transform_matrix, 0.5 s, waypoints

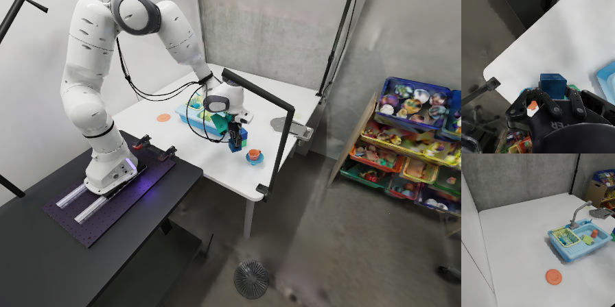R 420 -346 126, 2 -1 -100, 62 78 0, 55. Camera -265 -733 848, 60 36 -71, 51 -86 -1
matrix: -0.784 0.621 0.016 0.420 0.621 0.784 -0.008 -0.346 -0.018 0.004 -1.000 0.126; gripper: 0.055

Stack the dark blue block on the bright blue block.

matrix: -0.831 0.557 -0.003 0.499 0.557 0.831 0.003 -0.328 0.004 0.001 -1.000 0.163; gripper: 0.015
